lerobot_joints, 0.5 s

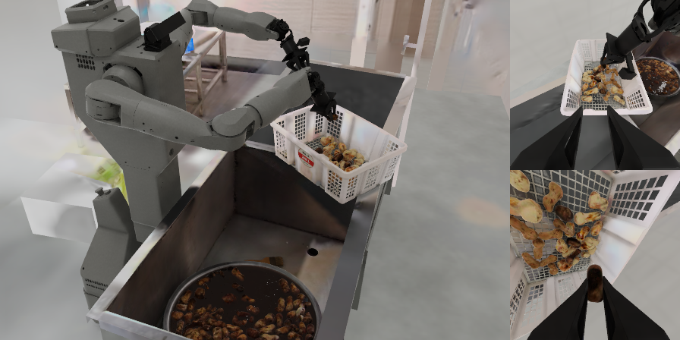R joints -81 1 80 68 27 -3 67, 668 301 203, 41 34 -85, 29 83 47, 20. L joints 68 104 -66 -116 80 35 24, 511 447 313, 66 -43 -61, -55 -84 -1, 39. Camera 968 -1457 1149, -28 78 -56, 94 34 0
{"right_j1.pos": -80.5, "right_j2.pos": 0.7, "right_j3.pos": 80.4, "right_j4.pos": 68.4, "right_j5.pos": 27.2, "right_j6.pos": -2.6, "right_j7.pos": 67.1, "right_grip.pos": 23, "left_j1.pos": 67.9, "left_j2.pos": 104.1, "left_j3.pos": -66.0, "left_j4.pos": -116.2, "left_j5.pos": 80.4, "left_j6.pos": 34.8, "left_j7.pos": 24.4, "left_grip.pos": 43}

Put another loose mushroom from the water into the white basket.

{"right_j1.pos": -78.1, "right_j2.pos": 7.0, "right_j3.pos": 85.4, "right_j4.pos": 57.5, "right_j5.pos": 28.3, "right_j6.pos": 2.8, "right_j7.pos": 62.8, "right_grip.pos": 19, "left_j1.pos": 67.9, "left_j2.pos": 104.1, "left_j3.pos": -66.0, "left_j4.pos": -116.2, "left_j5.pos": 80.4, "left_j6.pos": 34.8, "left_j7.pos": 24.4, "left_grip.pos": 45}
